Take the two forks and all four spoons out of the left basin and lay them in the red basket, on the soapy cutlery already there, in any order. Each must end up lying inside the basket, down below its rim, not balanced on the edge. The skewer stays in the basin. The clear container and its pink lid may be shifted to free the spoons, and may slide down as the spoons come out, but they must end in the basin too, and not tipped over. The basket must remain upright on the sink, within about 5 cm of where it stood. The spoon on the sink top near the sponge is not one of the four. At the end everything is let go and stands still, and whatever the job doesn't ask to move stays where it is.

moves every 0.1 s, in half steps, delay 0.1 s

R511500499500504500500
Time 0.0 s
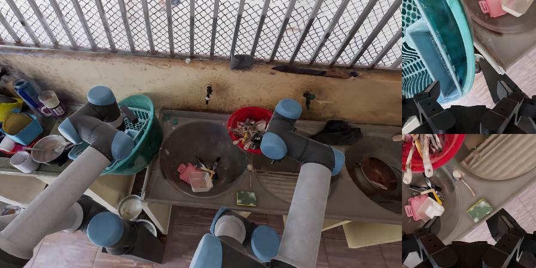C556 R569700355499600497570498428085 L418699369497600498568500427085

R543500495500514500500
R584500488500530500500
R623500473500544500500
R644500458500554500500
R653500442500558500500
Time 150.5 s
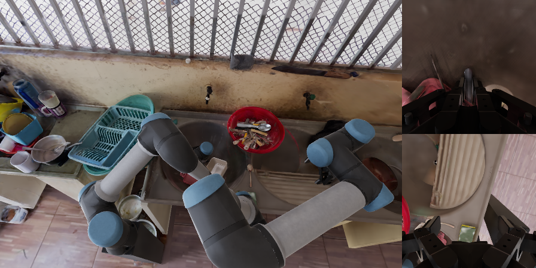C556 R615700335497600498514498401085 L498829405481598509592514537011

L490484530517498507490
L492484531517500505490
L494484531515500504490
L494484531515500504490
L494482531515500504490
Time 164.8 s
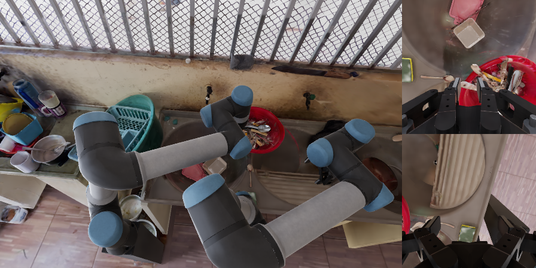C556 R615700335497600498514498401085 L544706388510599511497489599026

hold
hold
hold
hold
hold
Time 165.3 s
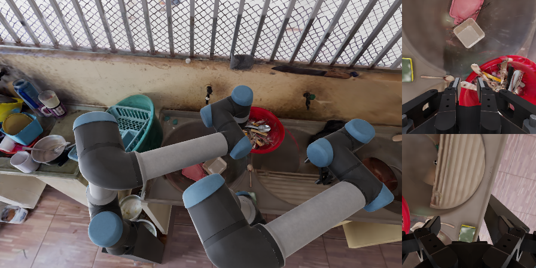C556 R615700335497600498514498401085 L544706388510599511497490599026

hold
hold
hold
hold
hold
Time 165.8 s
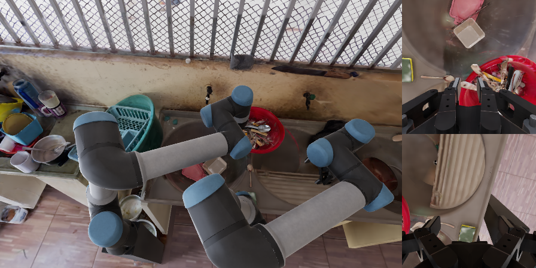C556 R615700335497600498514498401085 L544706388510599511497490599026

done
